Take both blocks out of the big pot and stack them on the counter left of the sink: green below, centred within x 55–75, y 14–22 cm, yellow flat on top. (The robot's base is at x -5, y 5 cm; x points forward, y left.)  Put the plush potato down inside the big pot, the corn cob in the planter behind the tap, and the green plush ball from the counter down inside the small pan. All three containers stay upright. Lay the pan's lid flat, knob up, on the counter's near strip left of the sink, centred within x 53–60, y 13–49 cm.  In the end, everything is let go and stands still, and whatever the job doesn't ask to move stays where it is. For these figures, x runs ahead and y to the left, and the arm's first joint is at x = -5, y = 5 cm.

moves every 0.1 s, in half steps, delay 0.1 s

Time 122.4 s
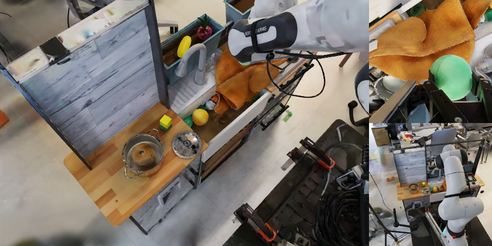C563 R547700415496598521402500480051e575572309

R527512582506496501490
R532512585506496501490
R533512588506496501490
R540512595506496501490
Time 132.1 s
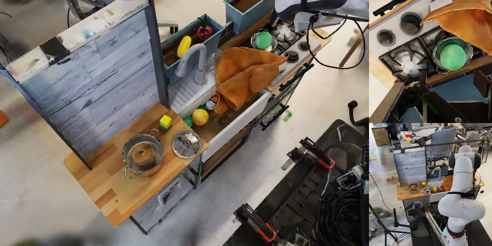C563 R582694439494596527403500475072e595575321

R542468439
R529462464
R520466482
R511478497503504502500
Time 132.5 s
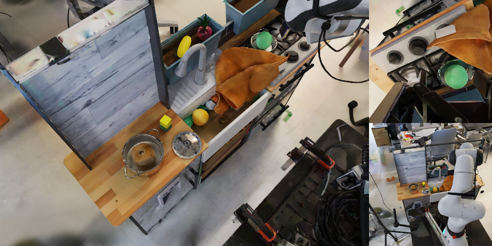C563 R587693429494597525403501475072e596566317

R509488508505504503500
R509494512506504501500
R508496514
R507498511
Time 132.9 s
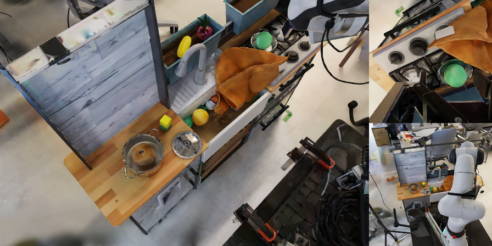C563 R588691428494596526403500476072e597563316

R505498508
R505500508
R503500507
R500500504
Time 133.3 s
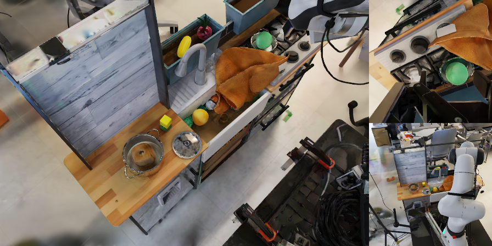C563 R588690429494596527403500477072e597563316

R498502503
R498502503
R498502503
R500502504
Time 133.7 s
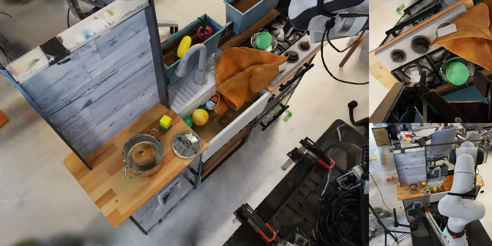C563 R588690429494596527403500477072e596563316

R500502504
R500502504
R500502504
R500502504
R499504502
R499504502
R499504502
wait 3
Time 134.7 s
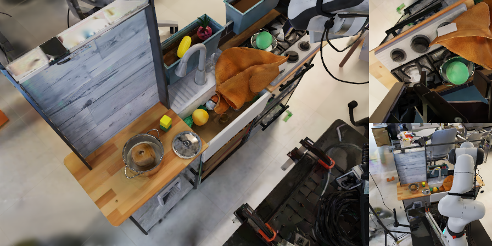C563 R588691429494596527403501477072e596564316

hold
hold
hold
hold
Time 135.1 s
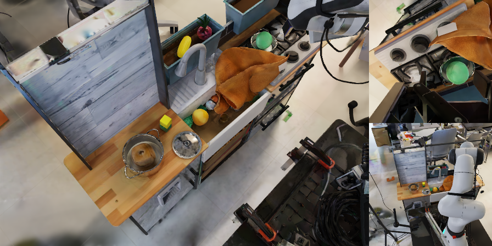C563 R588691429494596527403501477072e596564316

hold
hold
hold
hold
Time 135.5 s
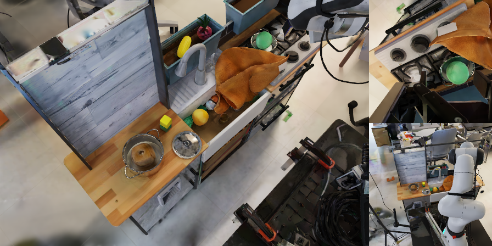C563 R588691429494596527403501477072e596564316

hold
hold
hold
hold
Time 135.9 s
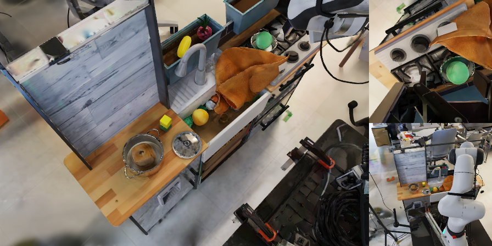C563 R588691429494596527403501477072e596564316

done
